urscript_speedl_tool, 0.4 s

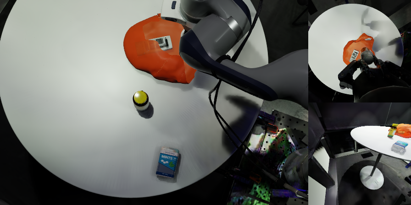R 104 1275 436, 1 100 3, 57 2 -82, 40. Camera 1494, 0 98 18, 100 0 0

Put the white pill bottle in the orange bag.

speedl(in_tool([0.011, -0.010, 0.001, -0.01, 0.00, -0.01]), a=5)
rq_move(255)
